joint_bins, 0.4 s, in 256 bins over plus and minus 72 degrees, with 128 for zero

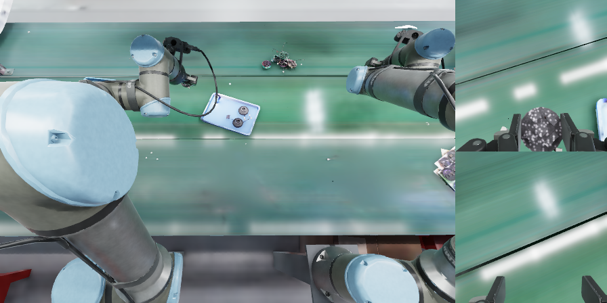R joints -98 -121 -101 -17 83 13, 701 -588 88, 50 -21 -84, -39 -92 0, 75. L joints -89 -113 -113 -17 82 17, 656 162 93, 48 -15 -87, -30 -95 0, 41. Camera 75 8 749, 40 0 -92, 0 -100 0

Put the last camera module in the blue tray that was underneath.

114 112 153 122 134 116 218 112 124 128 133 134 117 3
